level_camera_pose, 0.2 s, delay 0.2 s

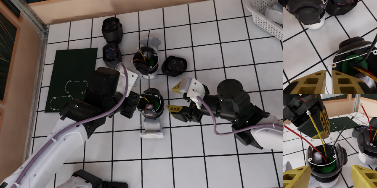R -56 726 282, -92 21 33, 35 2 94, 48. L -178 750 310, 30 82 49, 86 -2 -51, 4. Camera 877, -19 91 38, 98 20 0
R486681320408521533535502594048 L455688328530582549586498449004

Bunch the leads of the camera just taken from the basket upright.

R486681320408521533534502594049 L457691328530582549586498450000
